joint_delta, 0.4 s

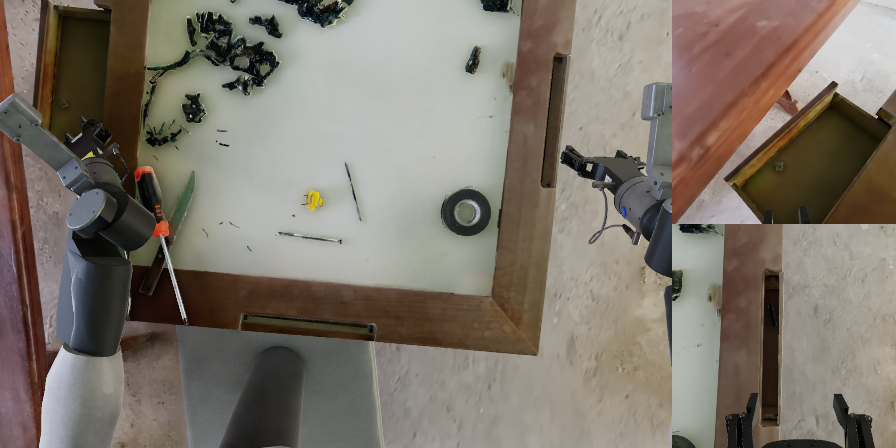R joints -5 78 -8 -83 87 49 -9, 424 -552 97, 42 -8 -91, -19 -98 0, 69. L joints -16 -1 17 -79 -45 30 64, 534 231 33, 56 40 -73, 58 -81 0, 25. Camera 379 -132 965, -3 -3 -100, -9 -100 3

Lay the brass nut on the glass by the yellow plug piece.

R500500500500500500500501 L392425481685522347582499
